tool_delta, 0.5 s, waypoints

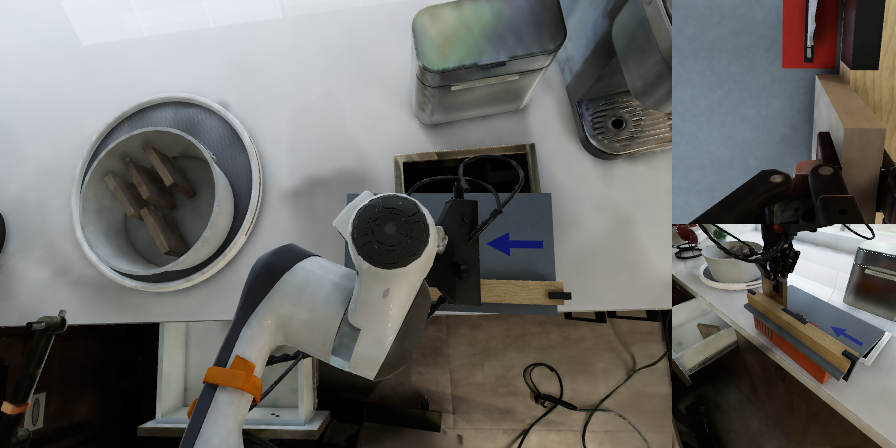R -7 709 54, 1 100 -2, -5 -2 -100, 17. Camera 881, -16 97 18, 99 16 0

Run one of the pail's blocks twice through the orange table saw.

R488498499501502499483
